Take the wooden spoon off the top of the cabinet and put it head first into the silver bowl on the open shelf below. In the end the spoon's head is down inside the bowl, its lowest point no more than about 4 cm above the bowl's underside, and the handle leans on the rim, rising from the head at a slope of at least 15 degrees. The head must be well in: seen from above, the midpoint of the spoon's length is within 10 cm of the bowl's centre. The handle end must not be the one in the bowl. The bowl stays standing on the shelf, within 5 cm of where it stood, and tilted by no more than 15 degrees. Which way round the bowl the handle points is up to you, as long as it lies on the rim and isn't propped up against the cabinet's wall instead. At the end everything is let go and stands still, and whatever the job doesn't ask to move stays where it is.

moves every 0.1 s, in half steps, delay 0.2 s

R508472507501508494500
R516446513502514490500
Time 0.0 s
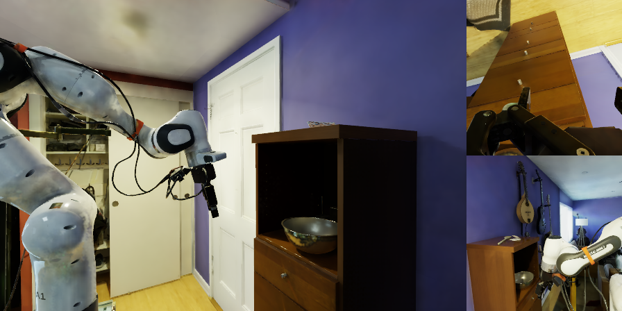C501 R483556439523597506476500597087e374465367

R525408521503524482500
R530380522502530478500
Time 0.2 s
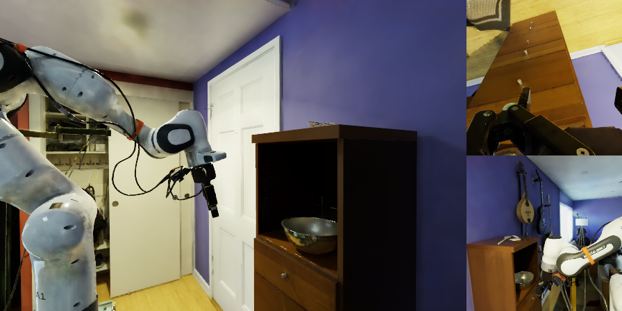C501 R484554440524597506478499597087e373465367

R533364519500536474500
R534358517497538474500
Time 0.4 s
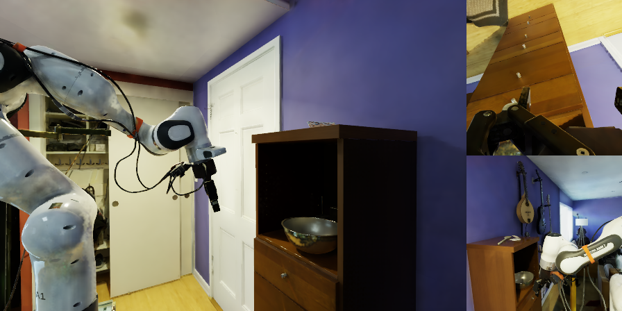C501 R486547443529595507483498599087e372465368

R535358515496540475500
R535360515494540477500
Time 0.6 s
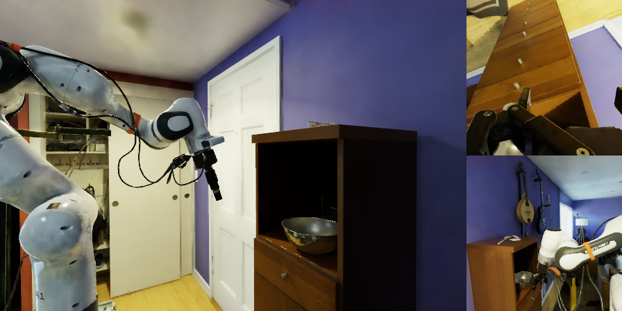C501 R489535446538592504493498600087e369466370

R537360517494540477500
R538362518494538477500
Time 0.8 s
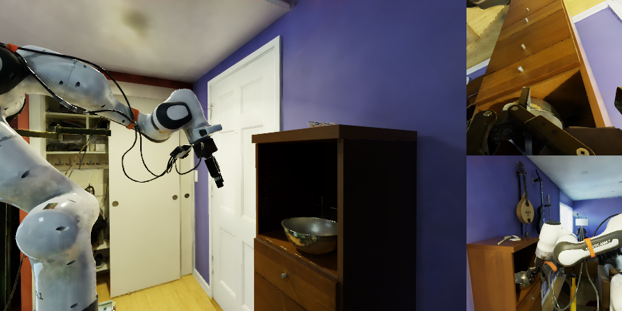C501 R491528447542591502500498600087e368466373

R542362523494538479500
R544366526492538481500
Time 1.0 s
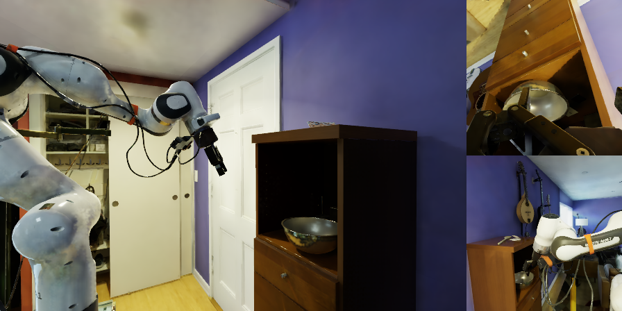C501 R494515449550587496511499599087e367467377

R548366528492538481500
R551366531492538481500
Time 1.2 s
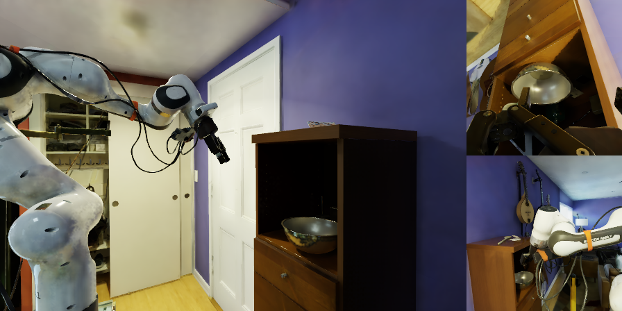C501 R496506451555583490519499598087e369466381

R553366534492536483500
R554366536492536483500
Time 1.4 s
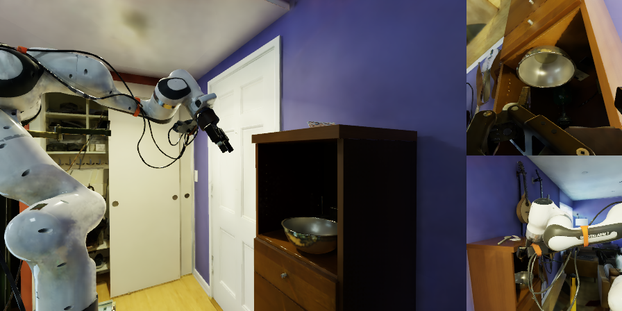C501 R498499452558580486525499597087e371466384

R556366537493534485500
R557366539494534487500
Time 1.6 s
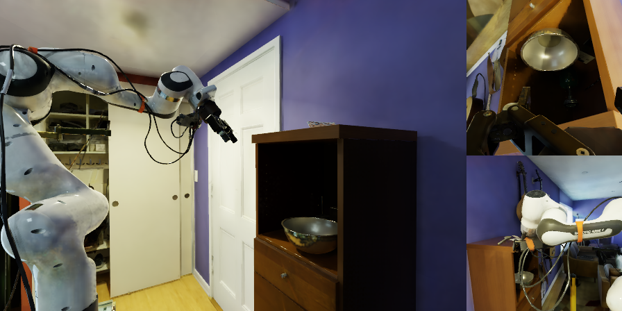C501 R501490455561577479533500595087e375464389

R561368541496532488500
R561376544497528490500
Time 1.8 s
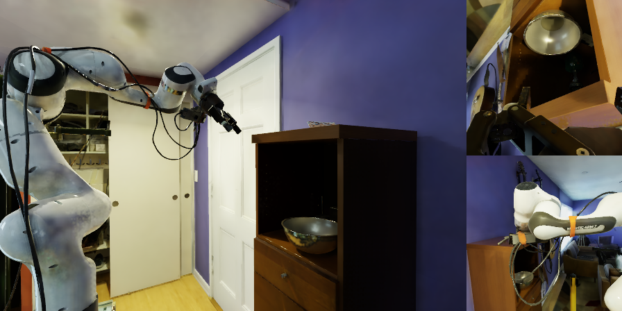C501 R505481457563573472540501592087e382463393

R551402531503522495500
R541418529506514498500
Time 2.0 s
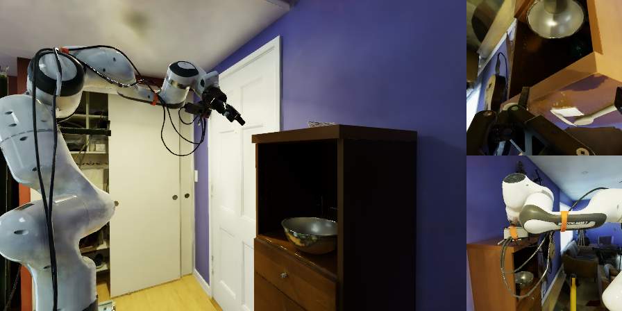C501 R509470461564567462548504588087e394461398

R544430516511512501500
R545424518511510501500e716530504
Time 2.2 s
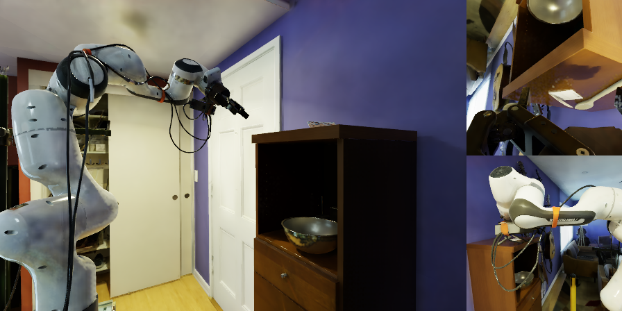C501 R511466463564565460550504586087e402460398

R546444525515510506500e687546535
R540480527516508510500e636544545
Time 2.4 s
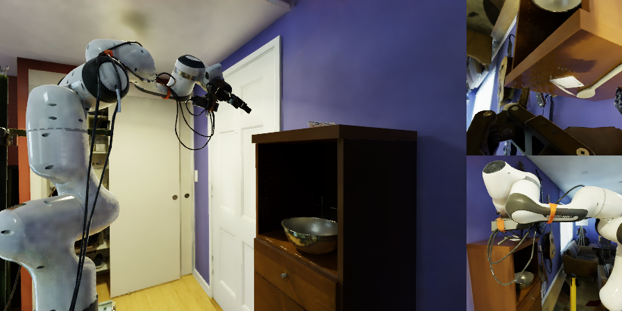C501 R513457463567561457553502585087e417461397

R527510527513506513500
R509516518509504511500
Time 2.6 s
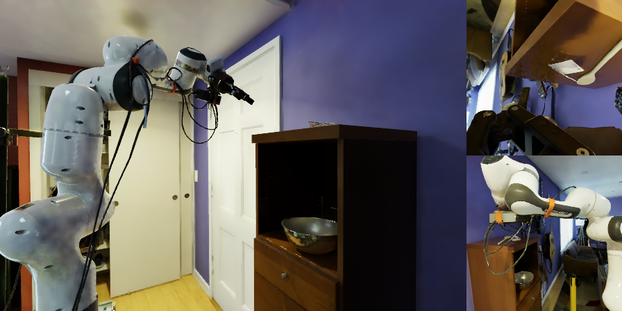C501 R516454464566562457554501584087e425463398

R498504504506502508500
R492492496504502505500
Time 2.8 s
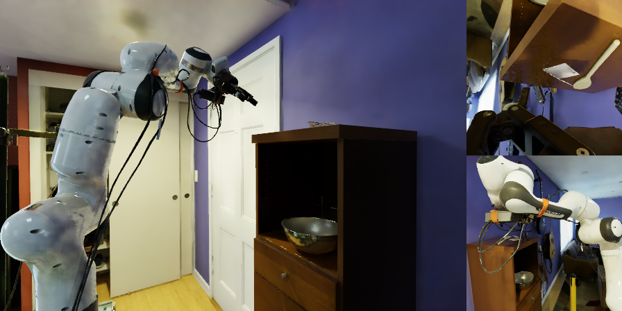C501 R518457467564565459554500584087e430465400

R493490495
R498494497
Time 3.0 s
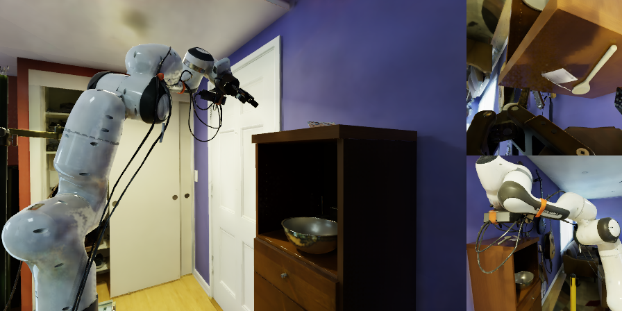C501 R518457467562567459555500584087e431466401

hold
R506504498
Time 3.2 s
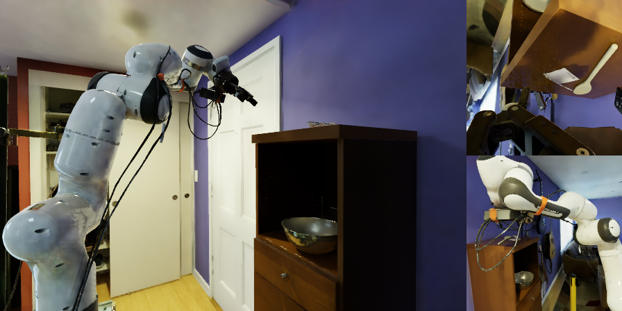C501 R517456466562567460555499583087e431466402

R506504498
R504502499
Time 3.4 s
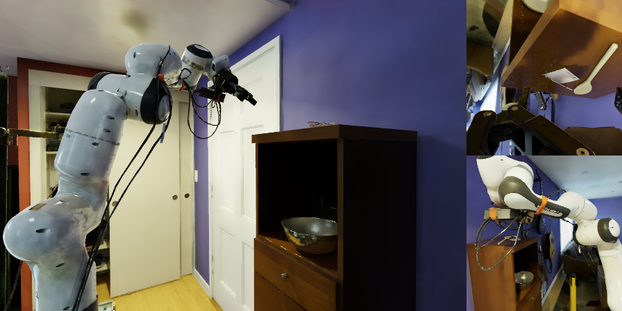C501 R517456466562567460555499583087e431466402

hold
hold
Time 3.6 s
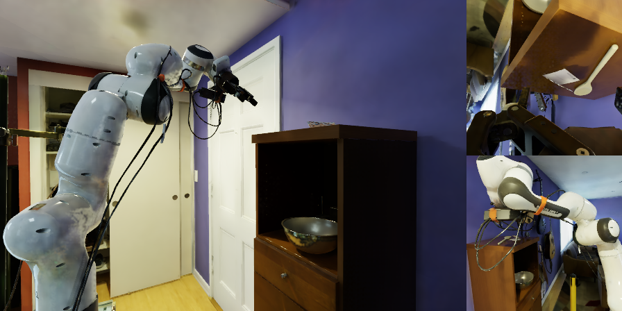C501 R517456466561568459555500583087e432466402

hold
hold
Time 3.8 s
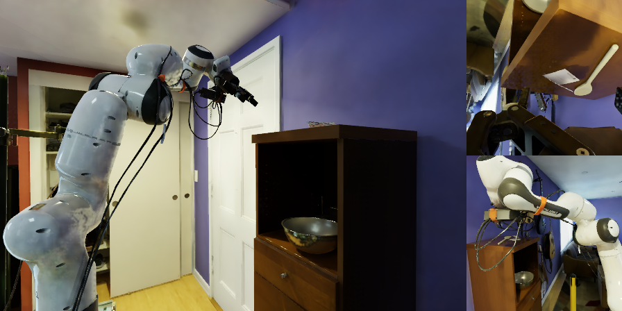C501 R518456466561568459555500583087e432466402

R521512504499500498494
R546524509499500498494
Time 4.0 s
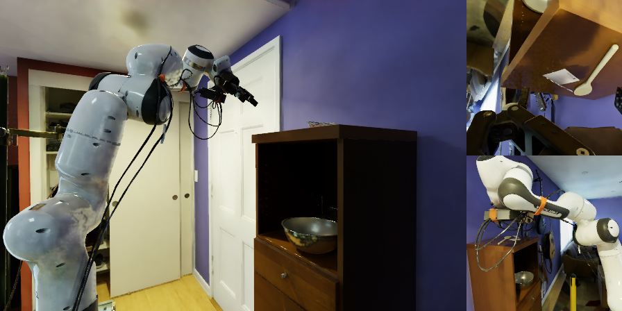C501 R518456466562568459555500583087e432466402

R570540513499500498489
R586550521500498500494
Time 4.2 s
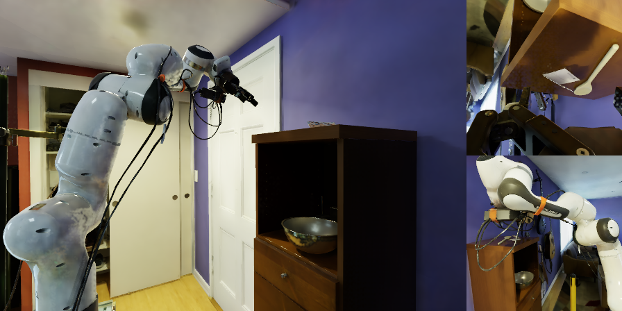C501 R520457466562567458556501583080e433467402

R593556523502498499490
R592554526503496500495
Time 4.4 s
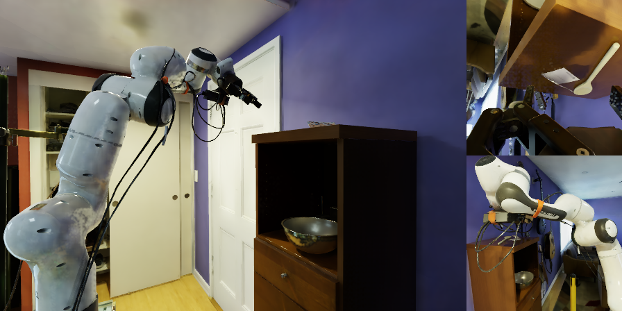C501 R524460466562566457556501583074e435468403

R588552527504496499488
R585548527506498501494
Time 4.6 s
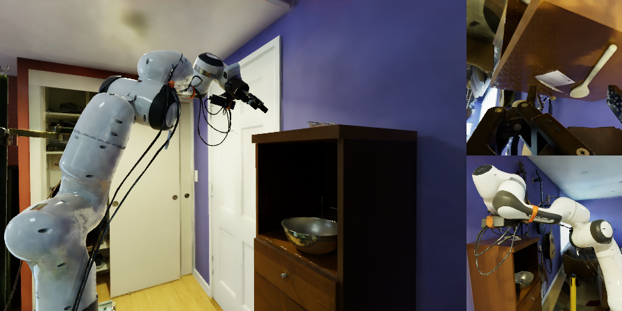C501 R531464467562566457556502583069e438469404

R585546527506498501489
R587546528506498501495
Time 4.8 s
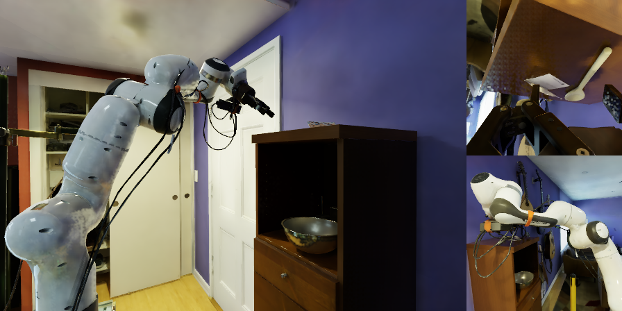C501 R537468468562565457555502583062e442472405

R588548530506496501488
R589548528507496502493
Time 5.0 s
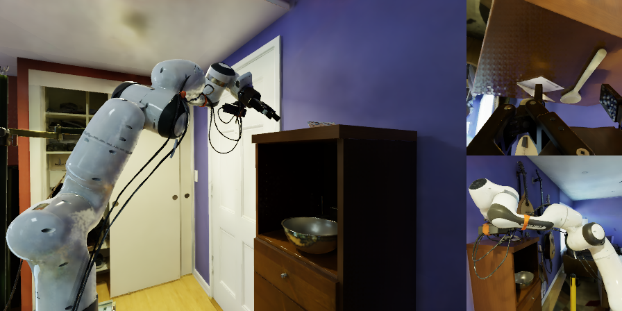C501 R545472470563565456556502583057e445475407

R569546519507496502494
R548542512507498502500
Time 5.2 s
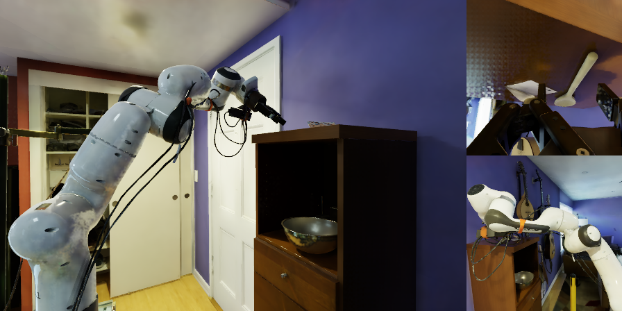C501 R549475471563564457555502583050e448477409

R531532506507498502500e507504497
R520522502
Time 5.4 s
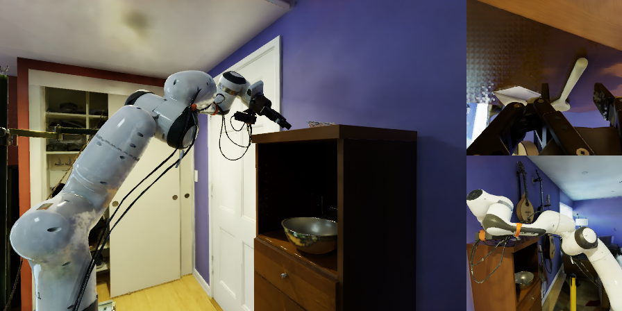C501 R554480472562565457555503584050e450479410

R511516501
R500510500
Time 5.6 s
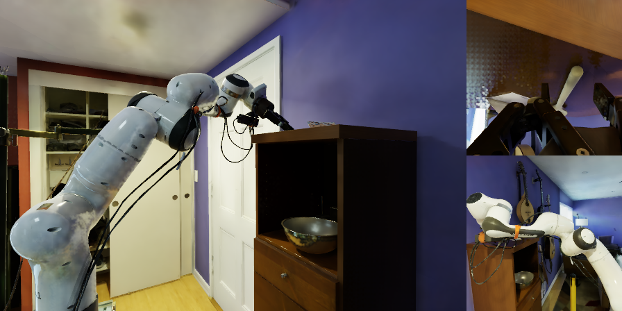C501 R556482472562566458555502584050e451480410

R496504501504500499460
R494502499504500499460
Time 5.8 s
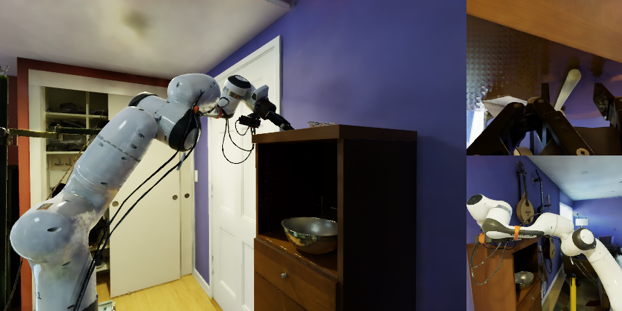C501 R557483472562566458554502584050e451480410

R494500499504500499460
R496500498504500499463
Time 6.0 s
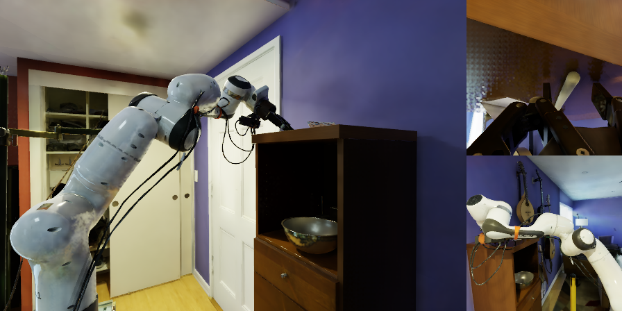C501 R557483472562566458554503584032e451480410

R496500498504500499473
R496498495504502499482
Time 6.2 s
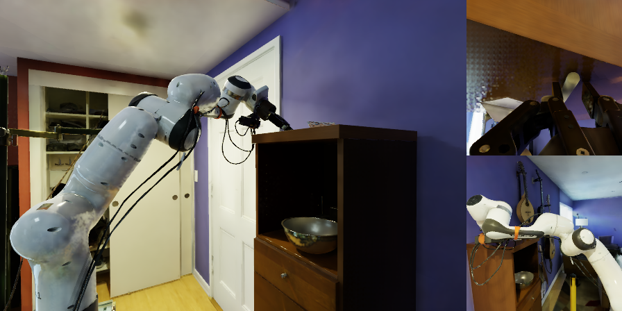C501 R556483473562566458554502584013e451480410

R496498495503502498490
R499500498503502498491
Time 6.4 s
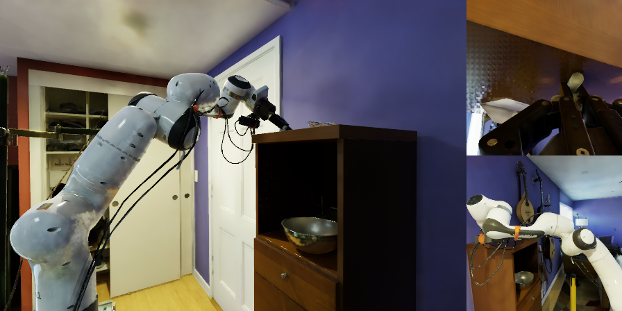C501 R556483472562567459554502584009e450479409

R500500500502502499491
hold
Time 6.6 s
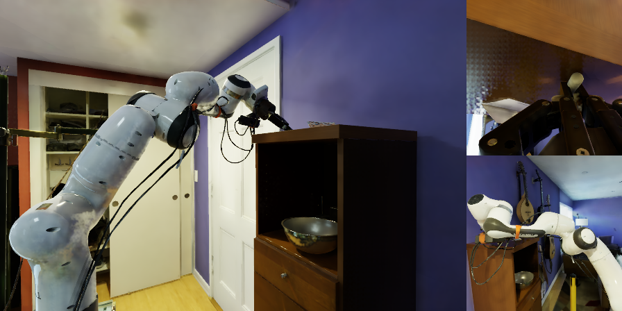C501 R556483472562567459554501584009e450479409

hold
hold
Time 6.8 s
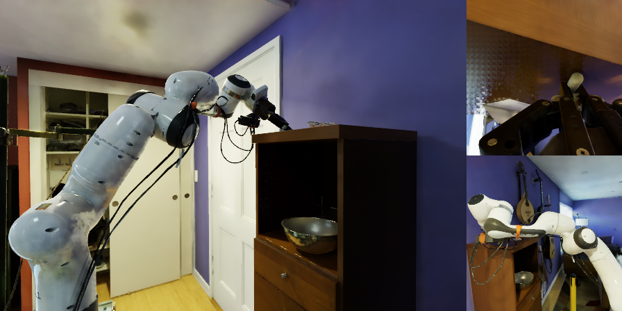C501 R556483472562566459555500584009e450478408

hold
R500488503
R500476503
R497450500
R493428498
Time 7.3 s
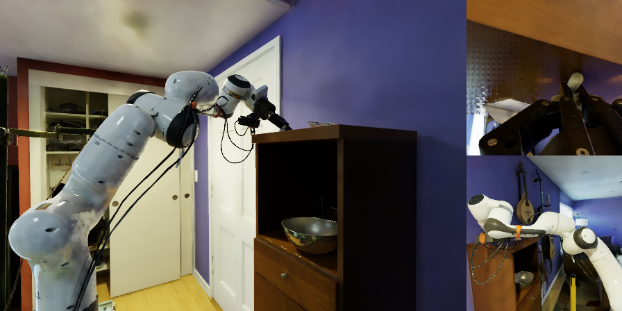C501 R556482472563566459555500584009e450478409

R489420493
R485428494498498507491
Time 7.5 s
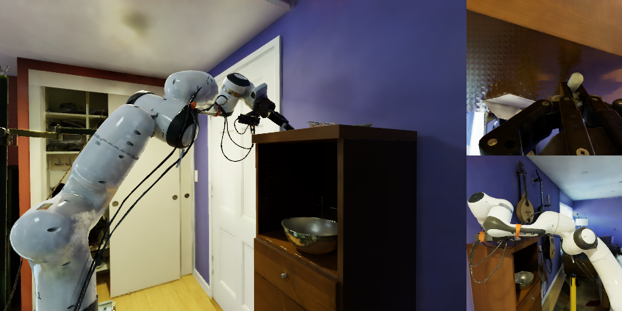C501 R556477472564565459555498584009e449479411

R492464496499500508491e490548580
R500498497499500511491
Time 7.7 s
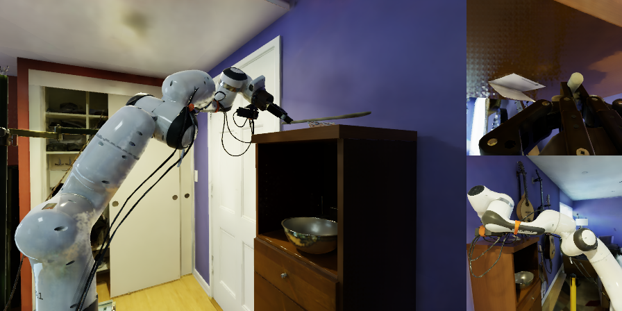C501 R554468471566563459554498584009e447480415

R507522497499500511491e504534540
R512528496498500510491e507526525
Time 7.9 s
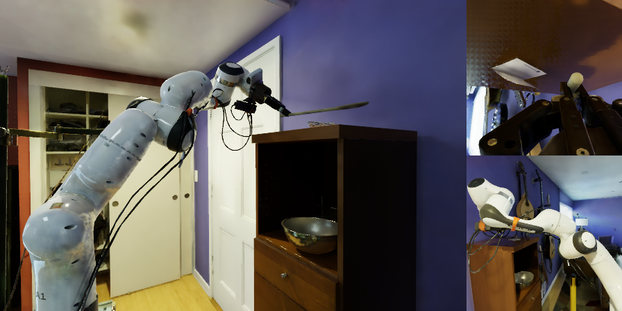C501 R552464472566564460554497584009e446482419

R511526494498500510491
R506522495498500510491
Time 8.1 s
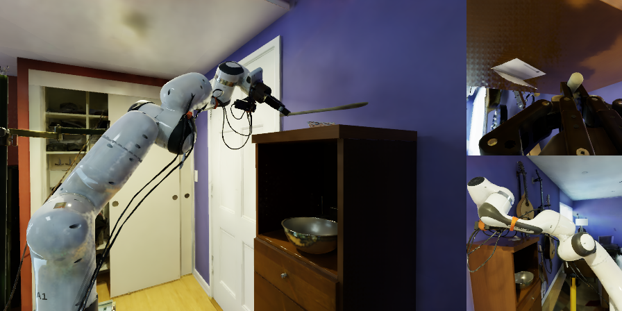C501 R553465472565565460554498584009e446483421

R503516495498500507491
R503508495e503508507
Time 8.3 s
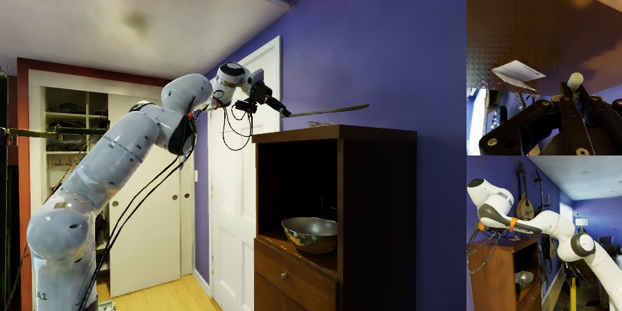C501 R554467472564565459554500584009e446484422

R502500493
R499494493
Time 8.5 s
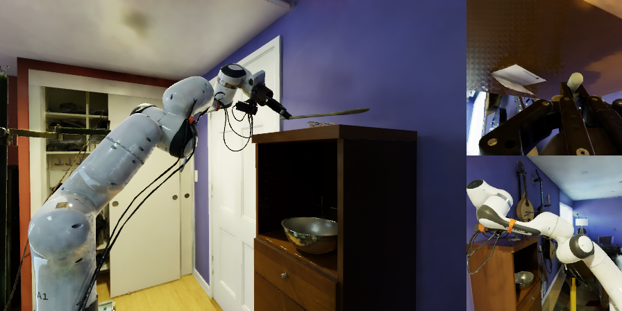C501 R554469472563566459554501584009e447486423

R498494497
R497496500
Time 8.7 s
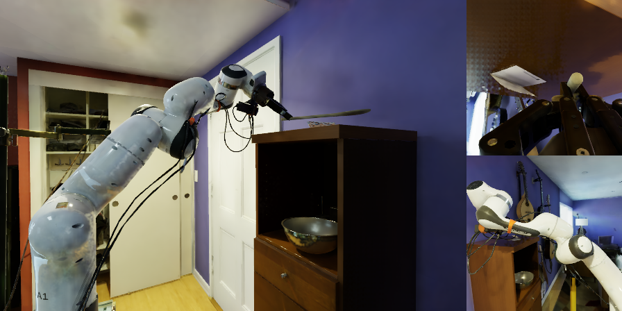C501 R554468471562566459554501584009e447486423

hold
hold
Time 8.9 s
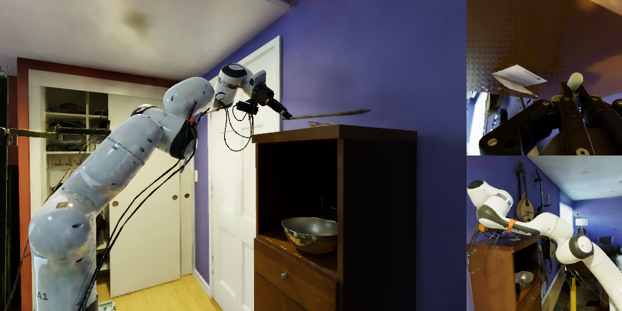C501 R554468471562567459554501584009e446486423

hold
hold
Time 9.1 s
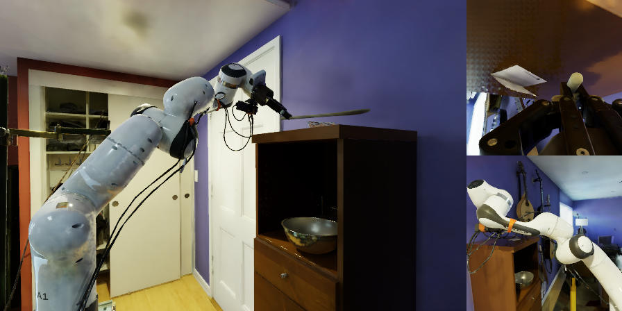C501 R554468471562567459554501584009e446486423

hold
hold
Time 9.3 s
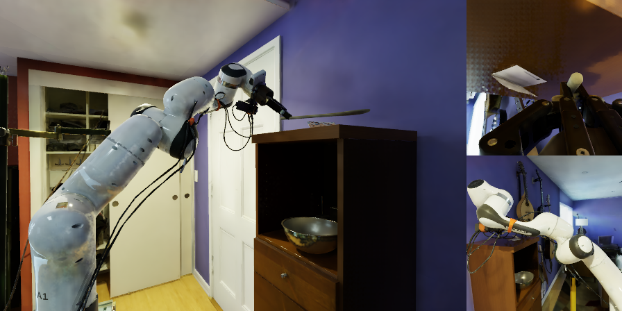C501 R554468471562567459554501584009e447486423

hold
R498496501
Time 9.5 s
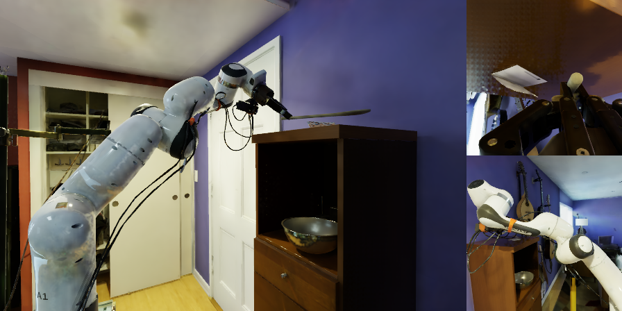C501 R554468471562567459554501584009e447486423

R497494500
R497494500
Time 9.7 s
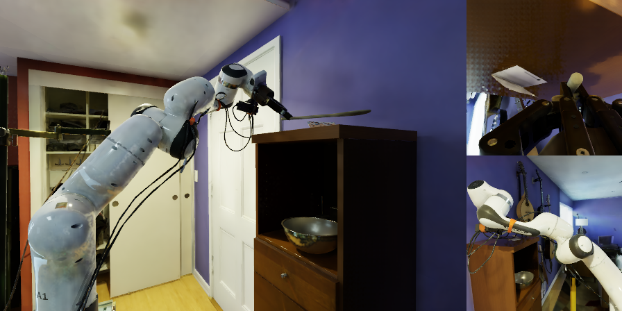C501 R554469471562567459554502584009e447486423

R497494500
hold
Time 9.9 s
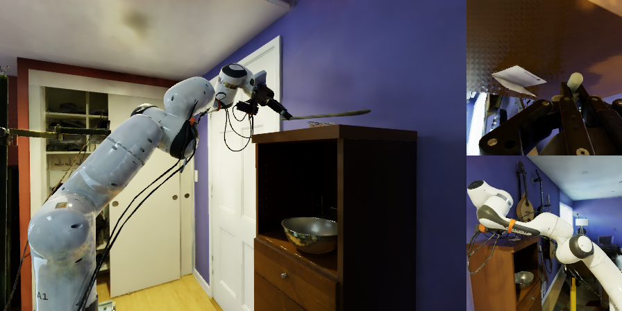C501 R554468471562566459554502584009e447485423

hold
hold
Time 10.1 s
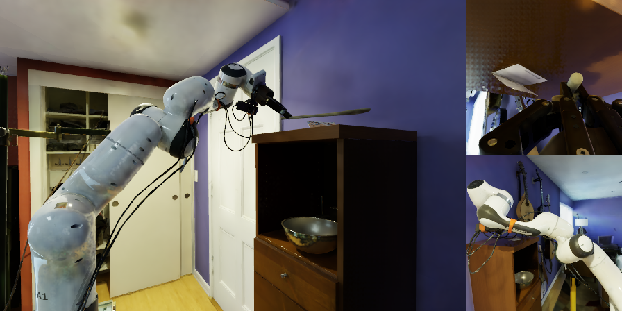C501 R554468471563566459554502584009e447485422

hold
hold
